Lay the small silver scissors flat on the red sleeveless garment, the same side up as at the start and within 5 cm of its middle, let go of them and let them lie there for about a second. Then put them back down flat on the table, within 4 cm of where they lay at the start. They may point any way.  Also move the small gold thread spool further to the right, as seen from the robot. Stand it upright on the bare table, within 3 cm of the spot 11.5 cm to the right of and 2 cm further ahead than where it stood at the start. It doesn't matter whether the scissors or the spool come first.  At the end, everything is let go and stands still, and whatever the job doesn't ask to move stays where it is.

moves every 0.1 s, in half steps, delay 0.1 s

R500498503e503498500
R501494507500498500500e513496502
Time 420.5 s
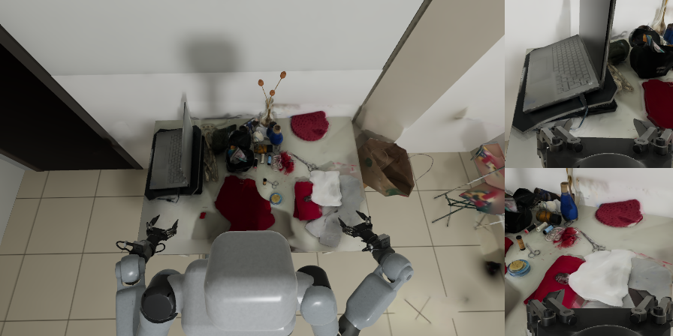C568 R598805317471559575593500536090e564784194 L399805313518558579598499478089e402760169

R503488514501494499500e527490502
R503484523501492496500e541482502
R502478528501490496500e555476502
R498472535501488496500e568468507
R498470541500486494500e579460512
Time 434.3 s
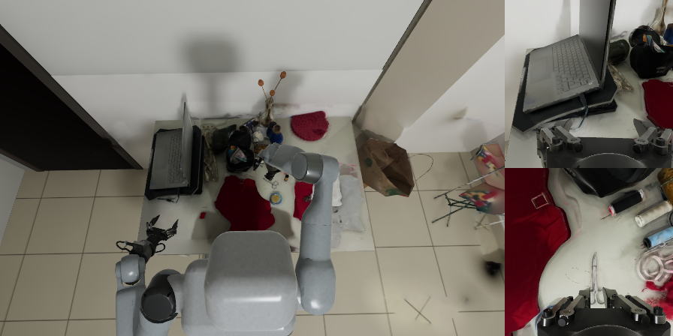C568 R517844372499600501553500585019e542692325 L399805313518558579598499478089e402760169

R501540496e508538509
R501532499e511532506
R499524499
R500520500
R500516500
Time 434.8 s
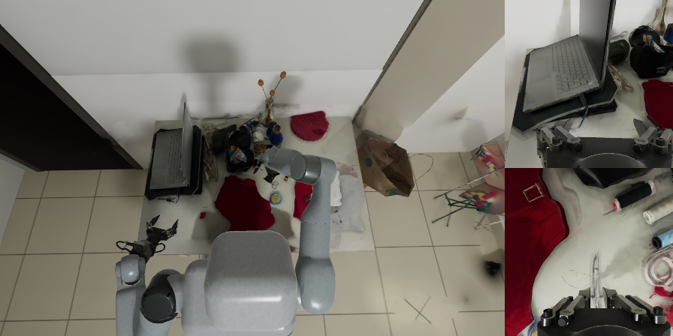C568 R517851371499600501553500585019e542699326 L399805313518558579598499478089e402760169

R500516500
R499514501
R499514501
R497514500
R499510499
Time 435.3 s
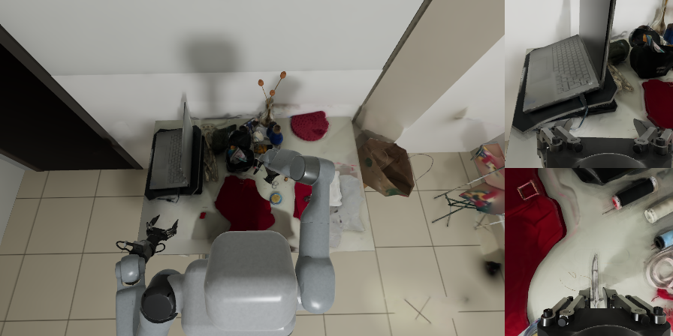C568 R517854371499600501553500585019e542701327 L399805313518558579598499478089e402760169

R499506499
Re508506500
Re508506500
hold
hold
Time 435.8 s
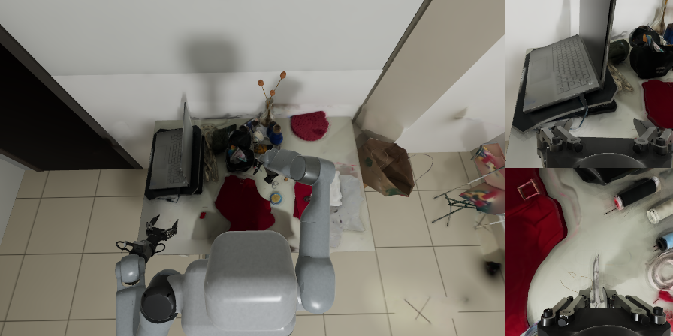C568 R517854371499600501553499585019e543702327 L399805313518558579598499478089e402760169

hold
R501504499499502501495
R501504499500502500495
R501504499500500500492
R500502497500500500493
R500502497500500500494
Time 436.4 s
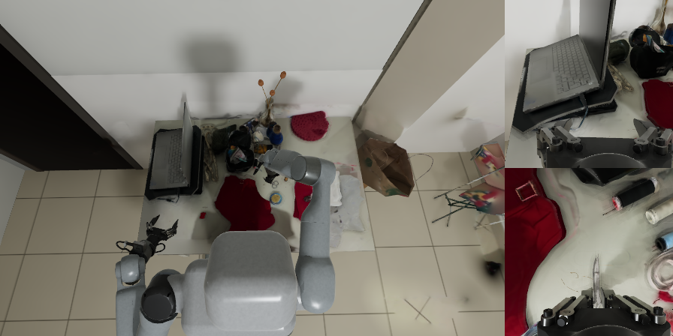C568 R517855372499600501553499585011e543703327 L399805313518558579598499478089e402760169

R501502499500500500495
R501502499500500500495
R501502499500500500495
R496482496499500504495
R493464493498500507506
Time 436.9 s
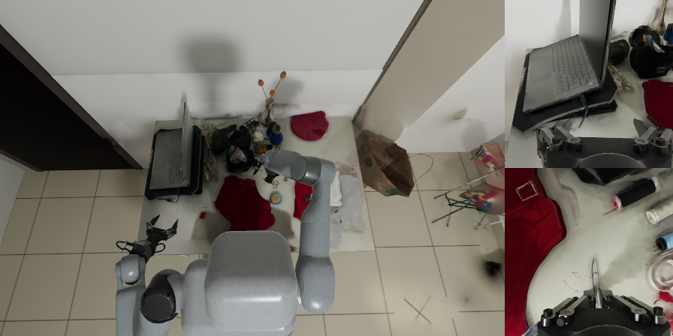C568 R516854371498600501553500585009e544701326 L399805313518558579598499478089e402760169

R469444474500508506500
R444434462501516504500
R429450449500516506500
R436470454500516503500
R441482451499518501500
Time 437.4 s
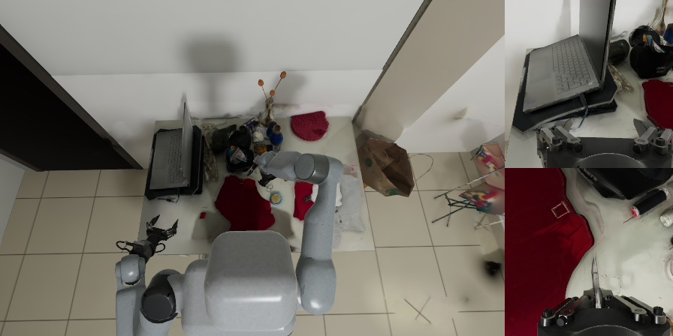C568 R506844361495600501564502577009e545693325 L399805313518558579598499478089e402760169

R455486468500510500500
R457490470500510500500
R448494464501516501500
R436496451499516501500
R457496464499510501500
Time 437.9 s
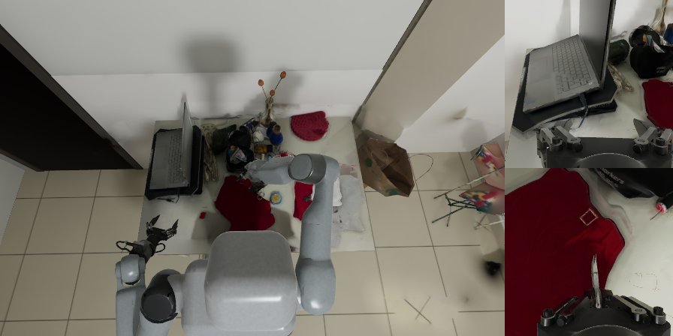C568 R494843351496600501575503566009e542693325 L399805313518558579598499478089e402760169

R459506470500506500500e506524506
R462512470501508499500e511536509
R452514460497506503500
R464510468499504501500
R472508480e511534506
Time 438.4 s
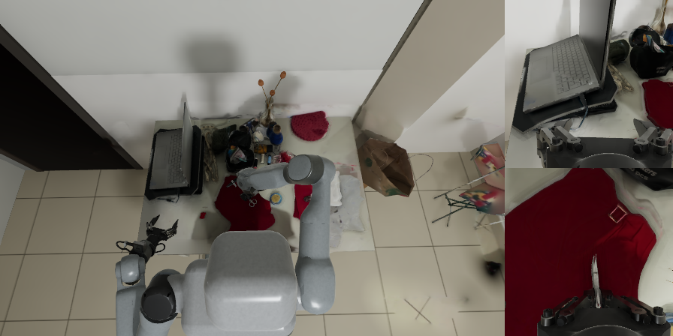C568 R486846344496600502579502562009e541698326 L399805313518558579598499478089e402760169

R479510484499500499500e520542506
R483514488
R489512497500502500500
R492508500
R490508498500500497500e513532502
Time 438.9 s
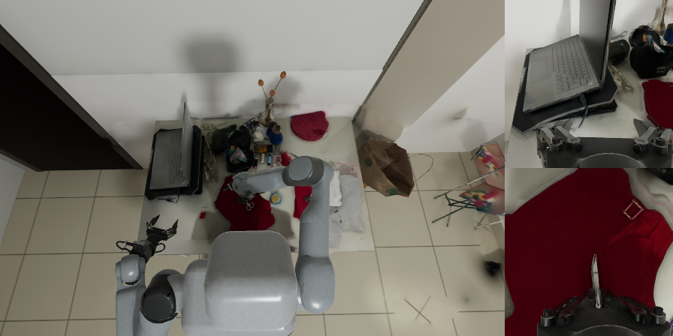C568 R483849340498600501579501562009e542705327 L399805313518558579598499478089e402760169

R490508498e517538503
R487508496
R493506498
R494504500
R496500501e508514500
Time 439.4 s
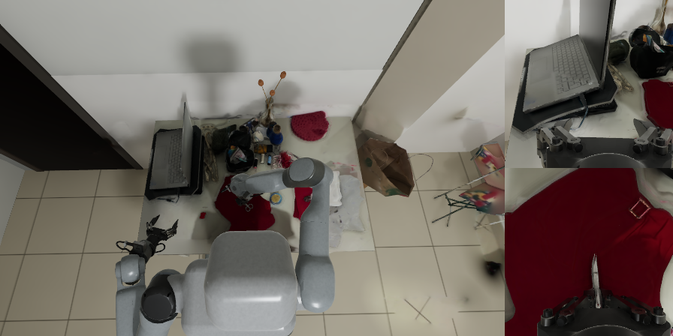C568 R482851340499600501579500561009e544710327 L399805313518558579598499478089e402760169

R496498501e508512500
R496498501
hold
hold
hold
R499498501500500500514
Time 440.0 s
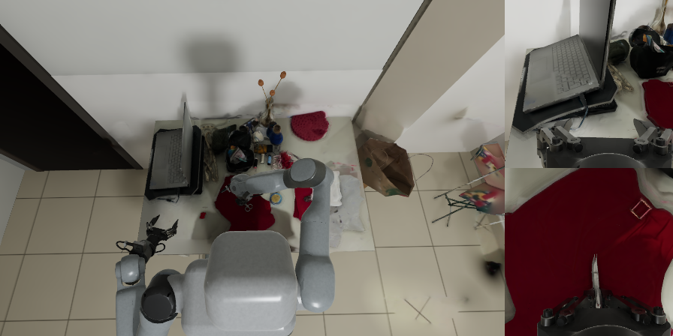C568 R482851340499600501579500562009e545711327 L399805313518558579598499478089e402760169

R499498501500500500510
R499488501501500499506
R500478500
R497468500e517490497
R499466501e521490496
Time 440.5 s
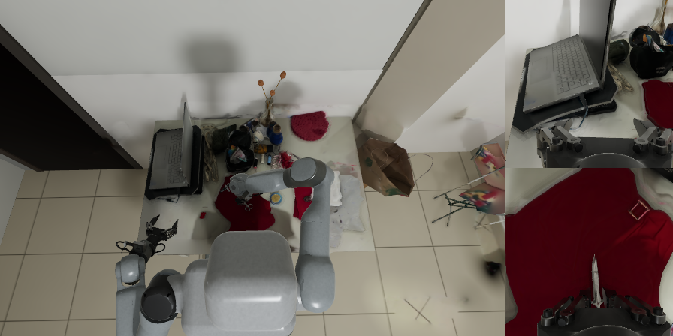C568 R482848340500600502579499562018e545710327 L399805313518558579598499478089e402760169

R499480501
R501492501
hold
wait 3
R503510497500496500500
R504518496500492500500
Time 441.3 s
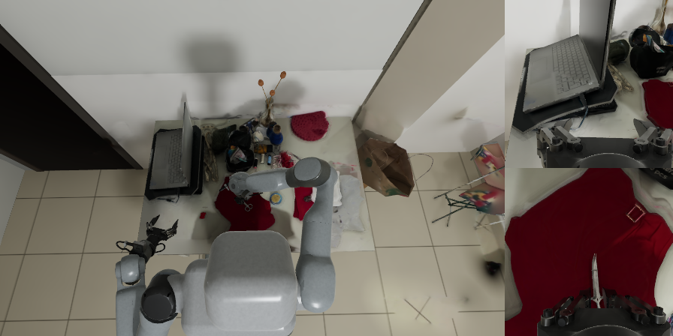C568 R482845341499600502578499562018e547709327 L399805313518558579598499478089e402760169

R504524493497492500500
R506522494
R504514499500498500500
R503512497
R503514497
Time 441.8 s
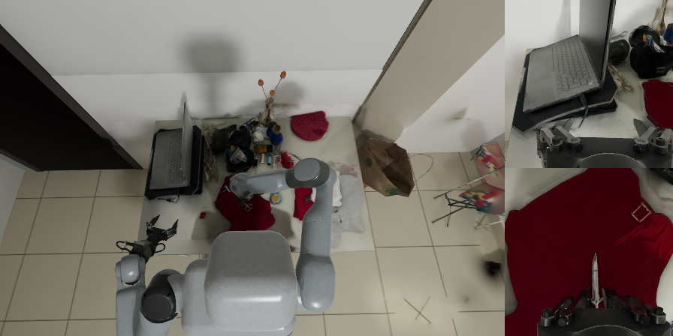C568 R482849340499600502575500566018e547711327 L399805313518558579598499478089e402760169

R501516496
R501516499500498500500
R501516499e486500503
R503512497e487498501
R503504500
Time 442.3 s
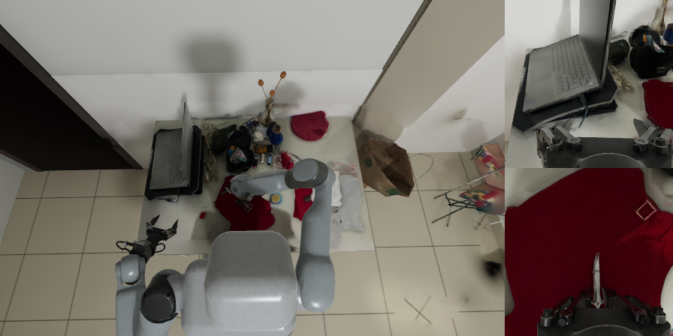C568 R482852339499600501575500566018e546712327 L399805313518558579598499478089e402760169

hold
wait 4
R500504500499500499495
R500504500499500499495
R500504500500500500493
R501504499500500500494
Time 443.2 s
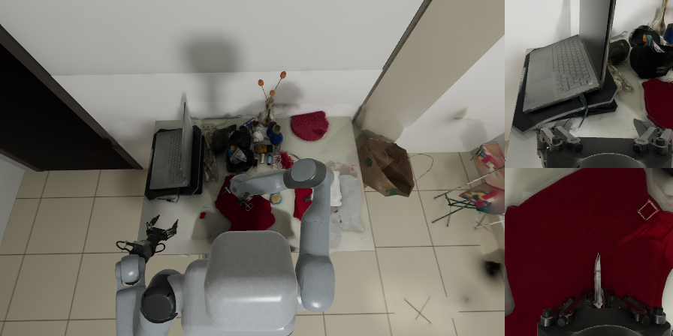C568 R482852340499600501575500566013e545712327 L399805313518558579598499478089e402760169

R501502499500500500495
R501502499500500500495
R503502497500500500495
R501502499500500500495
R501502499500500500495
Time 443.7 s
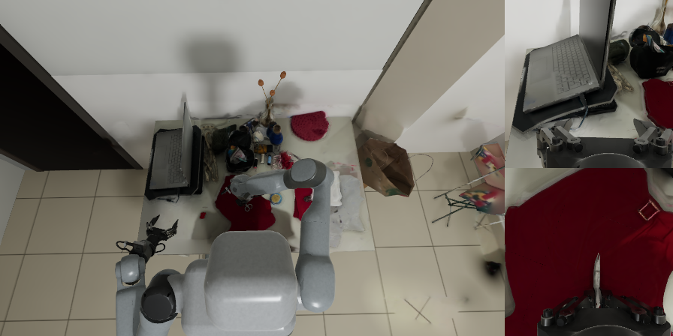C568 R482852340499600501575500566009e546711327 L399805313518558579598499478089e402760169

R501500499500500500506
R504486501500500503500
R507470504500500506500
R525456529500496506500
R540450550501492504500
R549462564504492504500e523444489
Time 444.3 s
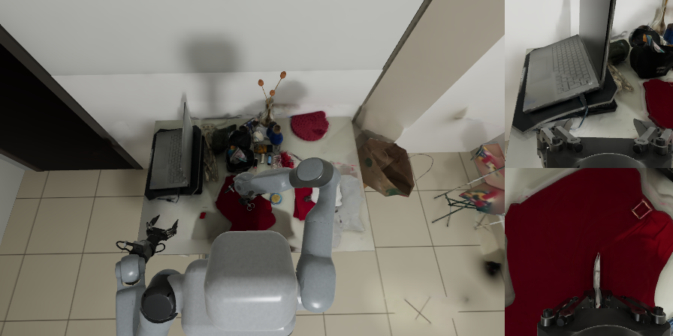C568 R487846343496600500572503569009e551707326 L399805313518558579598499478089e402760169

R551476562503490503500e509446492
R552482559504488499500
R547486557503488500500
R549492556501486501500e492468494
R550494557503488500500e477462497
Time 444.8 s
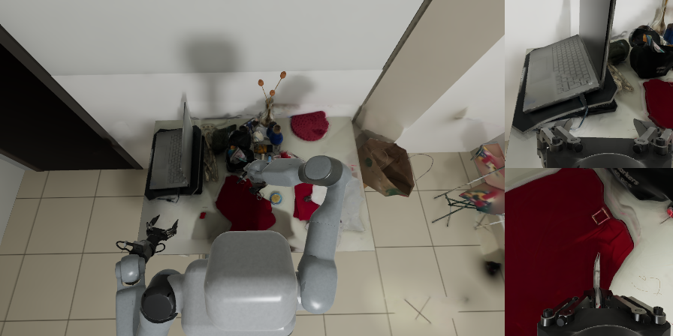C568 R499844354493600499564505577009e554700325 L399805313518558579598499478089e402760169

R553496560506486497500
R547502560504486499500
R546506553501488499500e477492503
R539516546501494499500e469498505
R533518540503494497500
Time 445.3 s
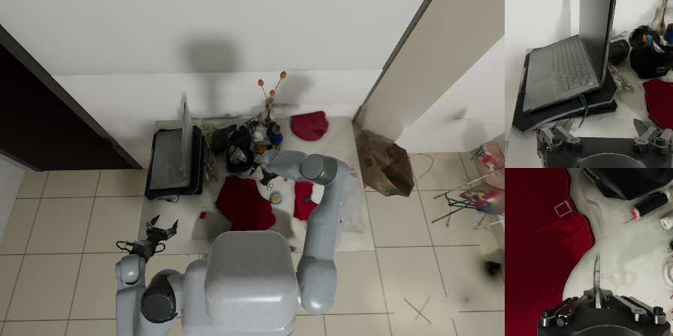C568 R512846367495600500555503583009e551697325 L399805313518558579598499478089e402760169

R522518531
R518518521
R512514519501498499500e482508504
R505512514e477506505
R500512508500498497500
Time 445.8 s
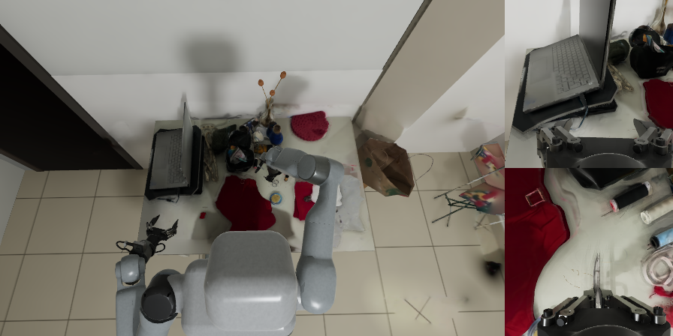C568 R517850372497600501553501585009e548700326 L399805313518558579598499478089e402760169

R496510504
R496510504
R496508504500500497500
R497508506
R494508506
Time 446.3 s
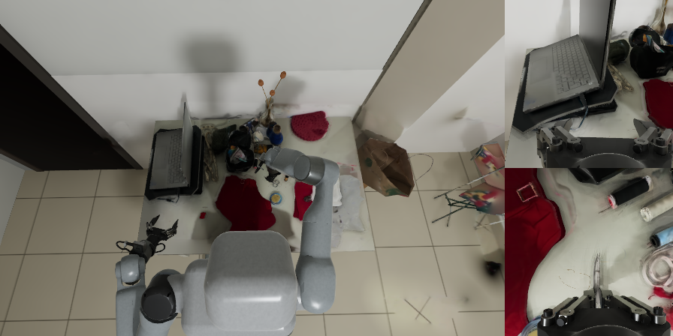C568 R518853372499600500553500585009e545702326 L399805313518558579598499478089e402760169

R497506506
R496502504
R493498504
R493496504
R493496504
R494498503
R497498503
R497498503
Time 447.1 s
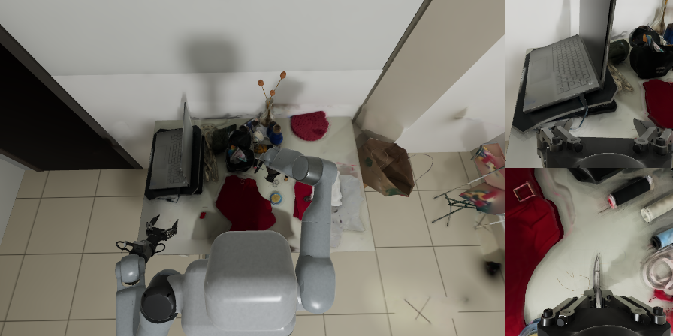C568 R518854373499600501553500585009e545703327 L399805313518558579598499478089e402760169

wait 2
R497498500500500500514
R500496500500500500514
R500476500500500500511
R501456499
R503422500
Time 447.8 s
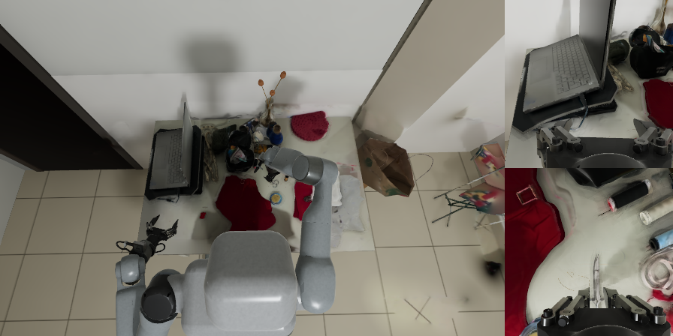C568 R517850373499600501553500585022e545698325 L399805313518558579598499478089e402760169

R504398499
R510392499
R514398495e505410468
R513440496e496444479
R510478502
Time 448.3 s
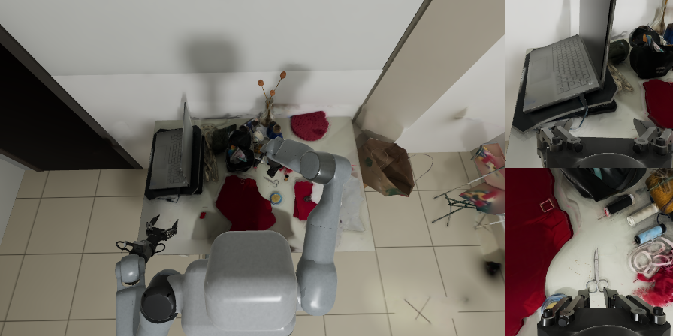C568 R519827373498600501553500585022e548683321 L399805313518558579598499478089e402760169

R504502496
R503504494
R504502496
R504502496
R501502496
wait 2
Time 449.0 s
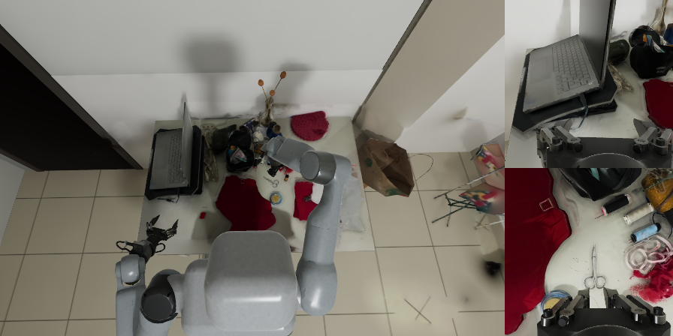C568 R519828372499600501553500585022e547681320 L399805313518558579598499478089e402760169

hold
hold
hold
hold
hold
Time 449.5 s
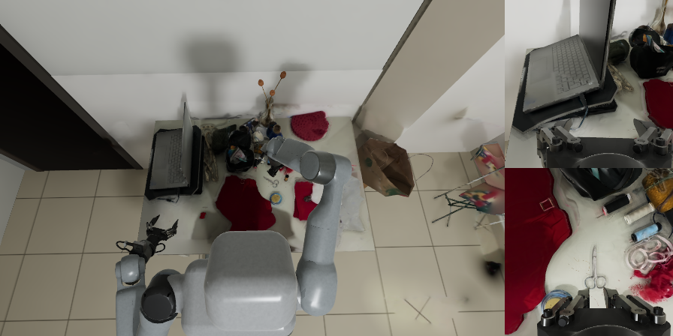C568 R519828372499600501553500585022e547681320 L399805313518558579598499478089e402760169

hold
hold
hold
hold
hold
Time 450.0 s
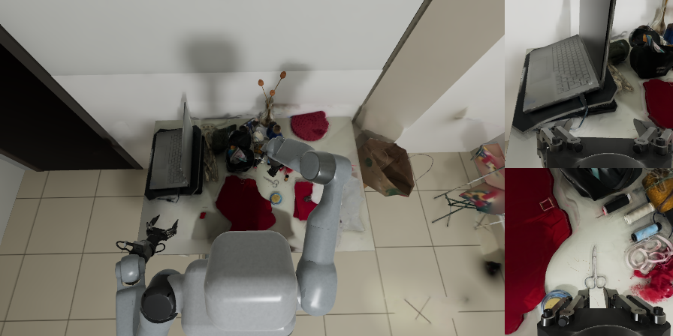C568 R519828372499600501553500585022e547681320 L399805313518558579598499478089e402760169

hold
hold
hold
hold
hold
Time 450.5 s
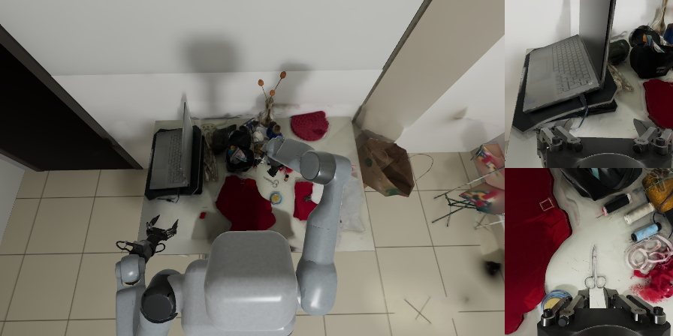C568 R519828372499600501553500585022e547681320 L399805313518558579598499478089e402760169

done
